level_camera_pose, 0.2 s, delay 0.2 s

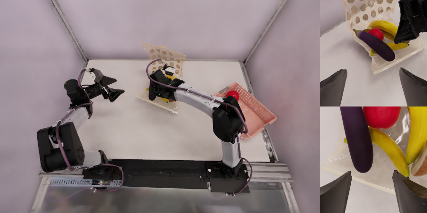R -10 719 511, -10 70 70, 95 27 -13, 62. L -215 622 487, 81 1 58, 58 -1 -81, 80. Camera 838, 0 87 50, 100 1 0
R498680378490570570595527487062 L446656372581501558558499419080

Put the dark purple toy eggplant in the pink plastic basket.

R490680382490565575593532484062
